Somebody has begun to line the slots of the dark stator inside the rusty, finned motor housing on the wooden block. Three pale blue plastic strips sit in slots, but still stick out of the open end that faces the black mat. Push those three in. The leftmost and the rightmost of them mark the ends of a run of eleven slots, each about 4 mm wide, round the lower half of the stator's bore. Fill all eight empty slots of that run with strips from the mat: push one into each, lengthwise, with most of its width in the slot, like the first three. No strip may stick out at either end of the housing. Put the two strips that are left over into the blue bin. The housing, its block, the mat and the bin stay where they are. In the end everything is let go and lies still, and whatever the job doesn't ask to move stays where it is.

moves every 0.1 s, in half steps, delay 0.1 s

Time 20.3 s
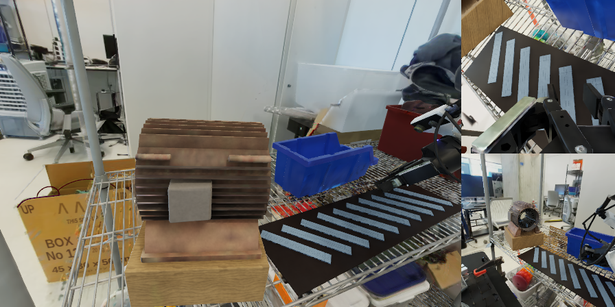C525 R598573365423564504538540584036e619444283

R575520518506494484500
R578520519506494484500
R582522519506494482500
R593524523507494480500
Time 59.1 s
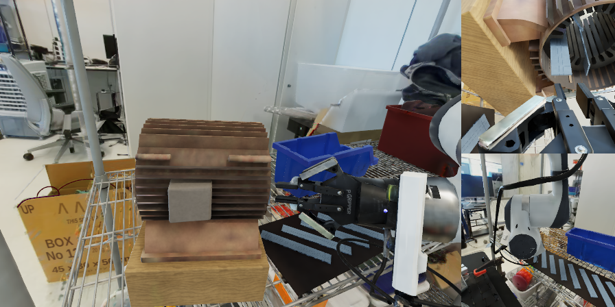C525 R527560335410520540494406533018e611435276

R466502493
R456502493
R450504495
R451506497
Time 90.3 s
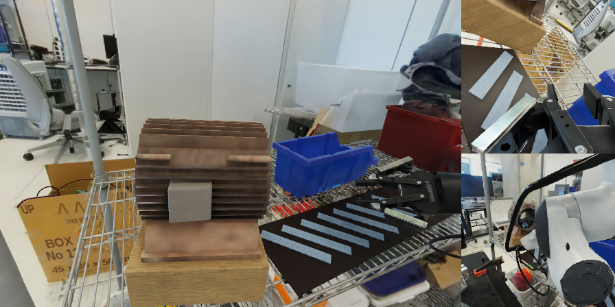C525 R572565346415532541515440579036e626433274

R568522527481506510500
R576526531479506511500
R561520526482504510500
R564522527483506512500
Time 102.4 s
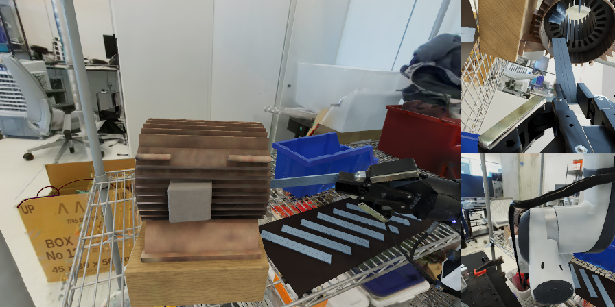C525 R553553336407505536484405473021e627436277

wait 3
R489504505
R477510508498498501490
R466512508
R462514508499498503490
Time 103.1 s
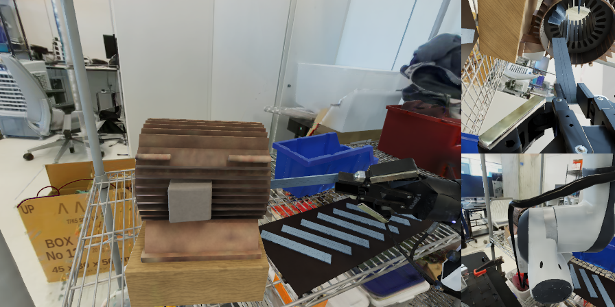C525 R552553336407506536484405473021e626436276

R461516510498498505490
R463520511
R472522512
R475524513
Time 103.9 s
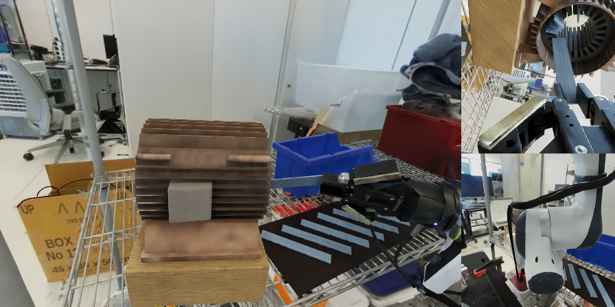C525 R546554335406504534486404474021e623437278

R478520509
R478520509
R482520508
R484518509502500504490
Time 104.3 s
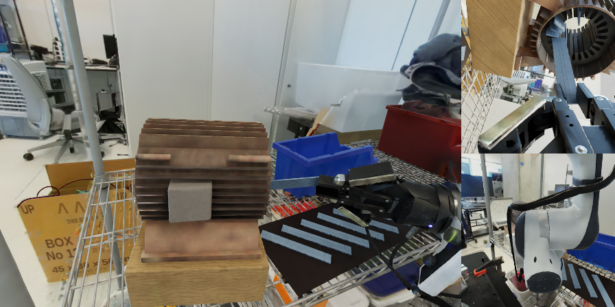C525 R544555335406504534487404475021e623438279

R487518510
R489516511
R489514511
R489514511
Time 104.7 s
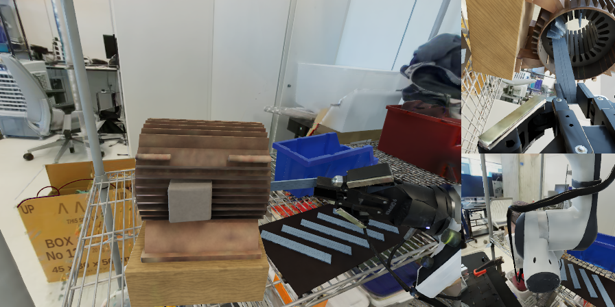C525 R543555334406503534488404475021e622439279

R489512511
R491512510
R497510508
R500508504
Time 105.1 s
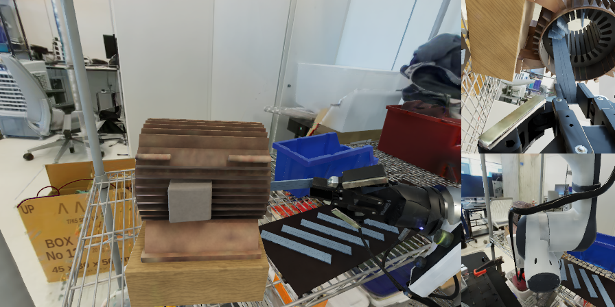C525 R542556335406502533489404475021e622441280

R503502503
R505498502
R504494500
R504494498
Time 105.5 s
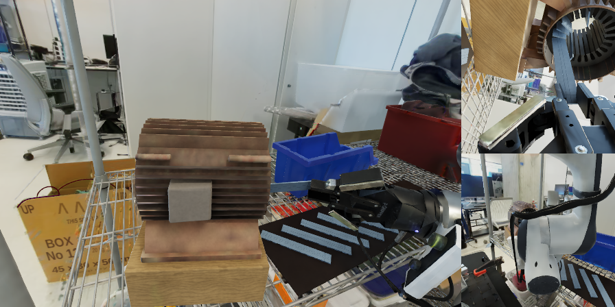C525 R542558336406502534489404474021e623442281

R501494497
R500494496
R498494496
R500496496
R500496496
R500496496
R498496494
R493496494
R495496493
R495498493
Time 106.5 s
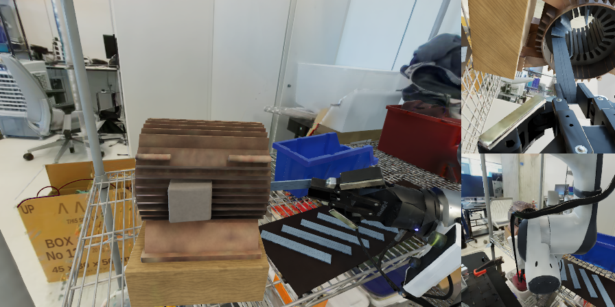C525 R542557336406501534489404474021e623442281

R497498493
R498500494
R499500494
R499500494
R498500494
hold
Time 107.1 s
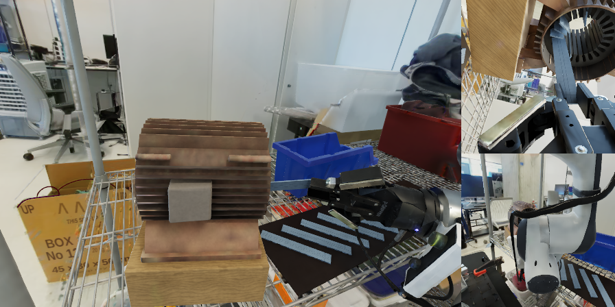C525 R541557336406501534489404474021e623442281

hold
hold
hold
R502502504
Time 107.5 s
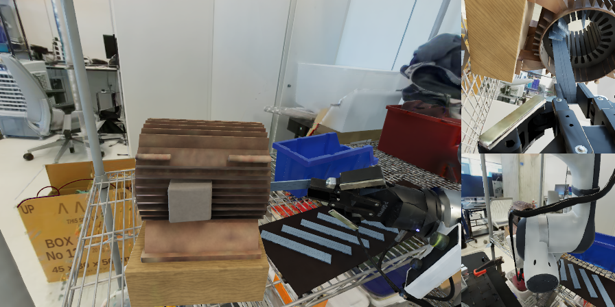C525 R541557335406501534489404474021e623442281

R503504503
R503504501
R503504501
R503504503
R503504503
R503504503
hold
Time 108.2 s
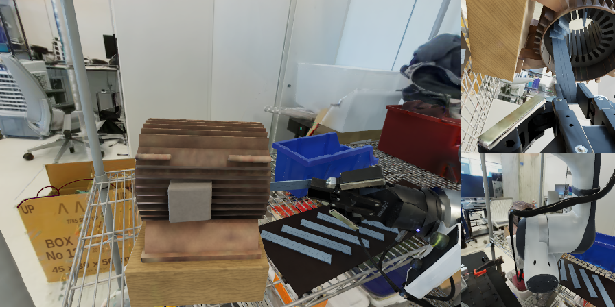C525 R541557336406502534489404474021e623441281

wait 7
R496502502
R496500502
R494500501
R494502501
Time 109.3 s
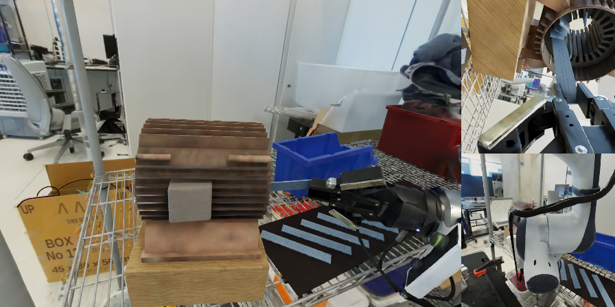C525 R541557336406502534489404474021e623441281

R494502501
R494502502
R490502502
R487502501
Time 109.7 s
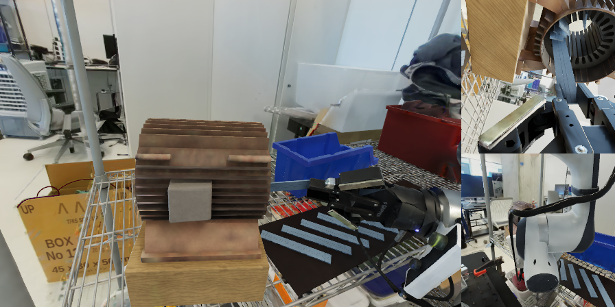C525 R541557335406502534489404474021e622441281

R488502503
R488502503
R487502501
R487502501
R487502501
R487502501
R487502499
R488502498
R488502498
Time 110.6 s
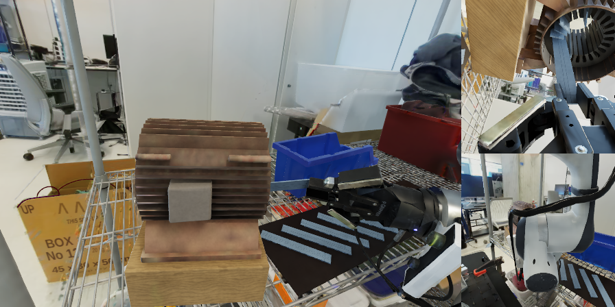C525 R541557336406502535489404474021e622441281

R488502497
R488502497
R488502497
R488502497
R494502496
R500502496
R507502495
R508502494
R508502494
R508502494
R508502494
R508502494
R508502494
R508502494
R509500496
R508500499
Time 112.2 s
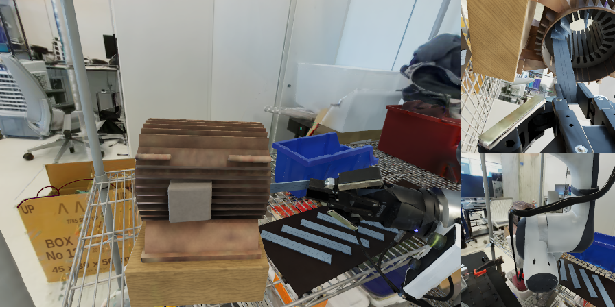C525 R541557335406502534488404474021e622442281

R507500501
R507498501
R504498500
hold
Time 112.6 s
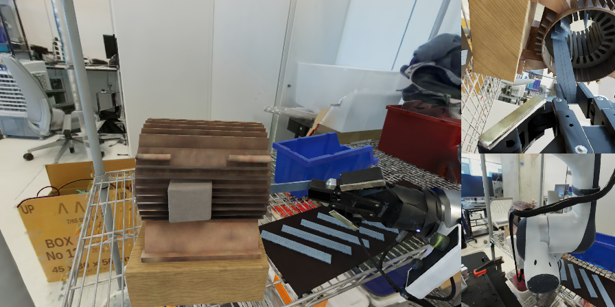C525 R541557335406502534488404474021e623441281

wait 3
R498498501
R497496503
R497496503
R497496503
R497496503
R497496503
R497496503
R497498503
R497498503
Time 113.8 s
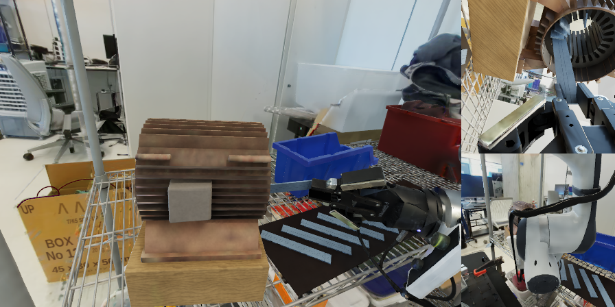C525 R542557335406502534489404474021e623441281

R497500503
R497500503
hold
hold
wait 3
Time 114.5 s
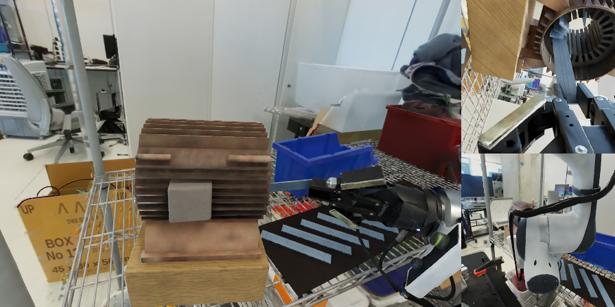C525 R541557336406502534489404474021e623441281

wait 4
R500502500
R497504499
R496504500
R495504498
R490504498
R487504499
R488504498
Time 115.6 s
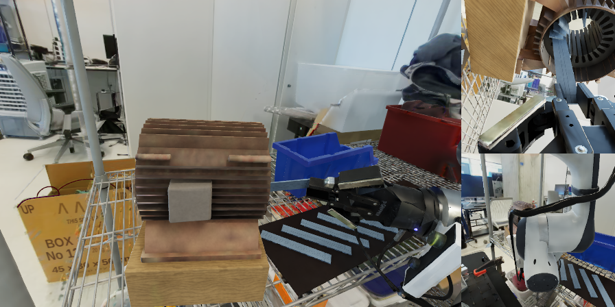C525 R541557336406502534489404474021e622442281

R488504498
R488504498
R488504497
R488504497
R488504497
R489504496
R489504496
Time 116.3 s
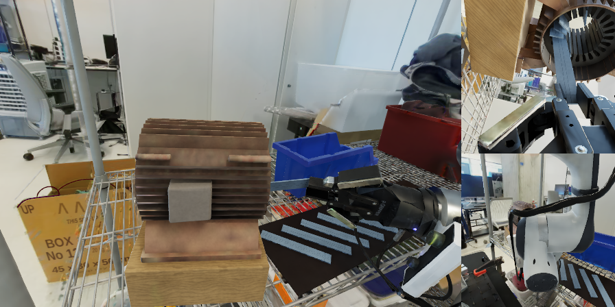C525 R540557336406501535489404475021e622442281

R489504494
R489504494
R489504494
R489504494
R489504494
R499504494
R508504494
R515504494
R515504494
R522504495
R526504495
R533504495
R540504496
R540502498
R536500498
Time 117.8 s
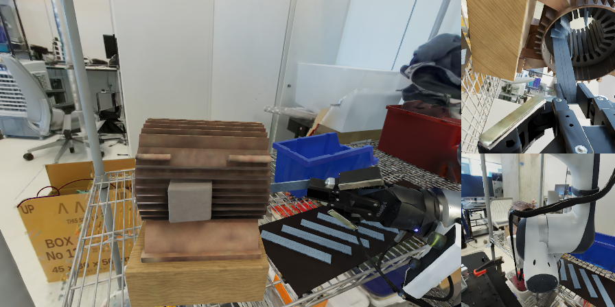C525 R541557336406502535489404475021e622442281

R532498497
R529498496
R527496497
R527496497
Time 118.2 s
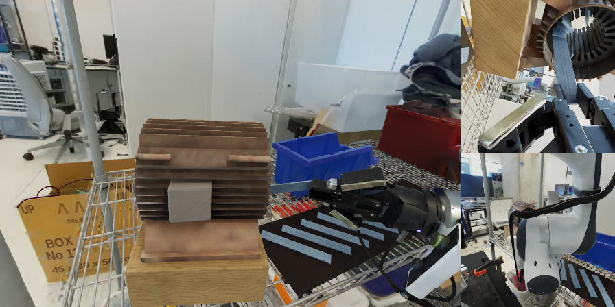C525 R542558336406502535488404475021e623442281

R525496498
R519494498
R510494498
R501496497
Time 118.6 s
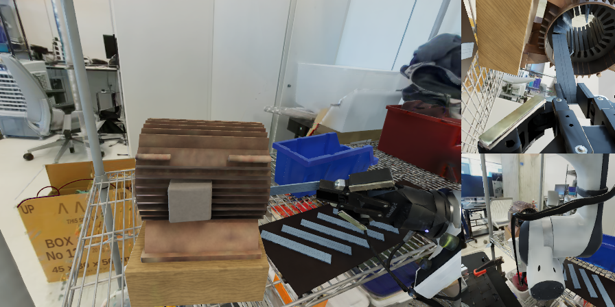C525 R546558336406502534488404474021e624442281

R496496495
R496498495
R496498495
R497498497
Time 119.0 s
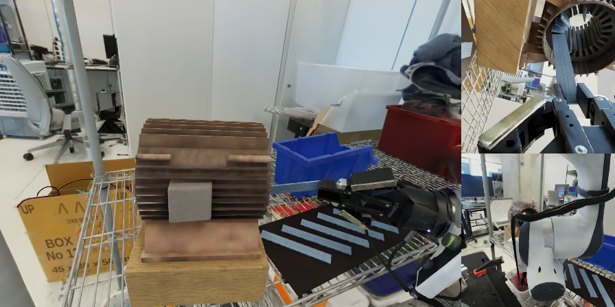C525 R546557336406502534489404474021e625442281

R497498497
R497500497
R497500497
R497498497
R497498499
R497498499
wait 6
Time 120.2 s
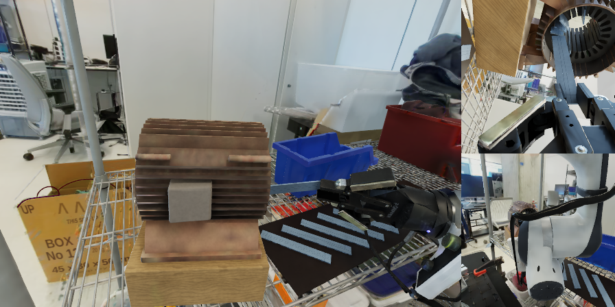C525 R545557335406502534489404474021e624441281

hold
R502502504
R502502504
R493502505
R488502507
R483502507
R480500509
R478502509
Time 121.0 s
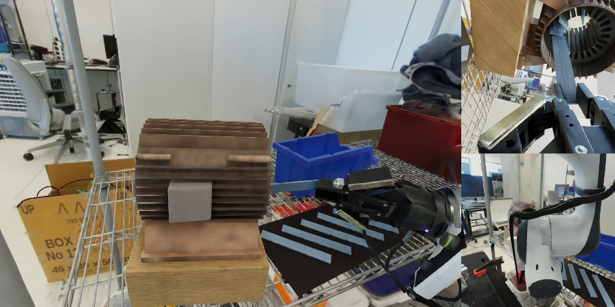C525 R544557335406501534489404474021e624441281

R479502511
R485504511
R492504512
R497504512
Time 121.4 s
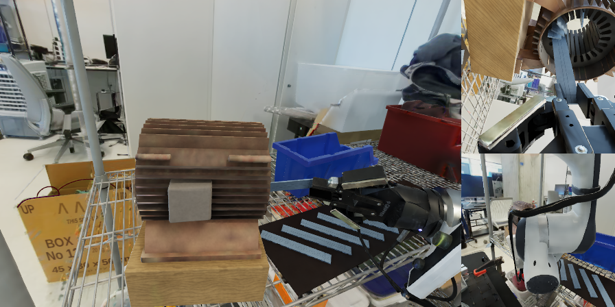C525 R542556335406501534490404475021e622441281

R499504513
R499506513
R498506512
R498504510
